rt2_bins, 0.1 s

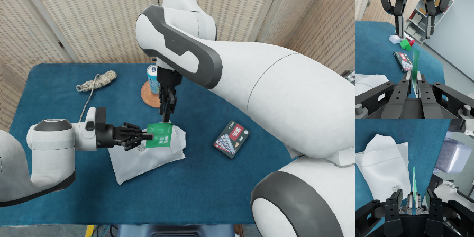R 481 50 239, -60 13 -79, -79 -26 56, 40. L 425 105 185, 14 -96 -26, -79 -26 55, 8. Camera 199 -2 858, 39 1 -92, 3 -100 0

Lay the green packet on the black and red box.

0 124 129 123 128 128 128 135 128 128 128 128 128 128 254
